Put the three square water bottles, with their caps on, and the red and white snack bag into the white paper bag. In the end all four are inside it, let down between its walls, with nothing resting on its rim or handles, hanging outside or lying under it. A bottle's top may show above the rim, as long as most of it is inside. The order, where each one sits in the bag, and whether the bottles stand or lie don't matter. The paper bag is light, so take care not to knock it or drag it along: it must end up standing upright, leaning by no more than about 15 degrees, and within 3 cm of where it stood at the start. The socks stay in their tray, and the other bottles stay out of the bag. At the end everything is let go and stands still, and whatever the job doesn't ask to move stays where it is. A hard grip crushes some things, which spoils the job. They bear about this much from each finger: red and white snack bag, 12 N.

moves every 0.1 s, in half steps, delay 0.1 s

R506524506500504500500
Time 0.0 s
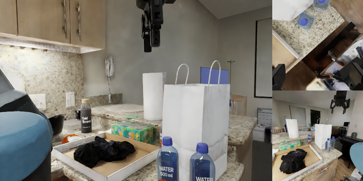C503 R510484363503600501513501401085

R512548514500508500500
R519572521500538500500
R520580523499564502500
R519578521499588502465
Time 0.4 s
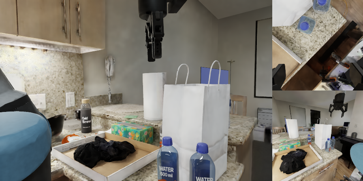C503 R513494366504600501493501400085

R515570519501590504465
R513562517501592503466
R512560516501590503480
R510560516499590502495
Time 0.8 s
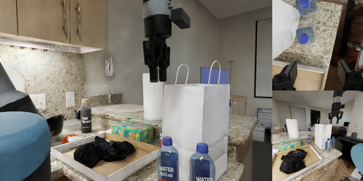C503 R516505369503600500439502421050

R510558514499590504500
R510558514499590504500
R510558514499590504500
R510564516499590502500
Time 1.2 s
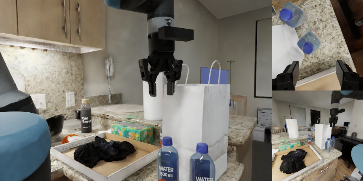C503 R518515372501600499405501467050

R512566516499590502500
R513576517499588502500
R515584519501584503500
R513582517499554502500
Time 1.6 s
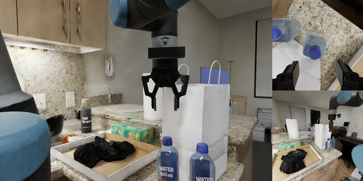C503 R522530376500600500404500528050

R510572516499526502500
R502542507
R497520501
R494504498
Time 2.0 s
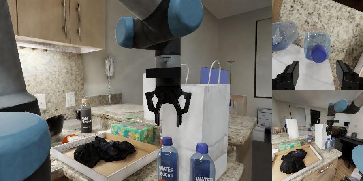C503 R523536378500600500406500534050

R494504498
R494504498
R496504499
hold
hold
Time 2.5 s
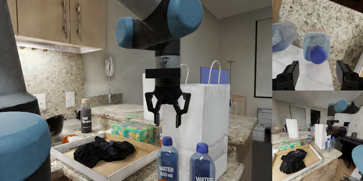C503 R523537378499600499406499534050

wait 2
R498516499500500500496
R499532497
R501552498500500500494
R503560499
R502554501
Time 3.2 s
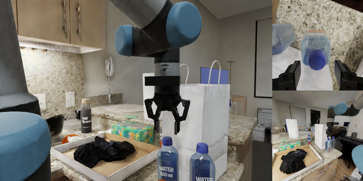C503 R522545378499600499406499534044

R502542501
R502520501500500500476
R503508499500500500476
R503500499500500500477
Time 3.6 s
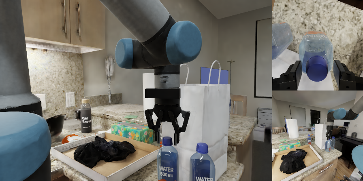C503 R522550378499600499406499534029

R502500501500500500490
R502500501500500500491
R502500501500500500491
R501474498
R501450498
R499402496
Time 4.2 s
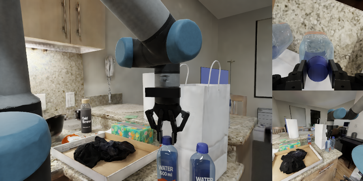C503 R522546377499600499406499534029

R497374495
R497348495501498498490
R499346496501494498490
R504344495501476498490
